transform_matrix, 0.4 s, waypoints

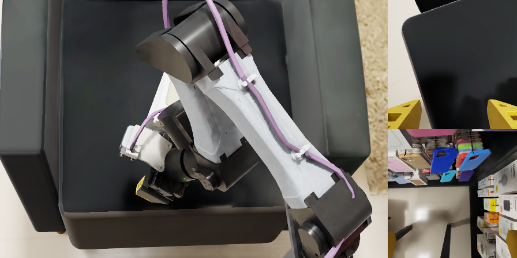R 274 -254 617, 47 0 -88, -1 -100 -1, 93. L -216 416 80, -52 21 -83, 38 93 0, 53. Camera -271 14 1236, 11 38 -92, 99 -9 8
right matrix: 0.883 -0.009 0.470 0.274 -0.011 -1.000 0.000 -0.254 0.470 -0.005 -0.883 0.617; gripper: 0.093
left matrix: -0.766 0.376 -0.522 -0.216 0.312 0.926 0.211 0.416 0.563 -0.002 -0.827 0.080; gripper: 0.053

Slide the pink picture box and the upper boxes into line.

right matrix: 0.882 -0.010 0.470 0.274 -0.011 -1.000 0.000 -0.254 0.470 -0.005 -0.883 0.617
left matrix: -0.765 0.376 -0.523 -0.213 0.313 0.927 0.208 0.422 0.563 -0.005 -0.826 0.080
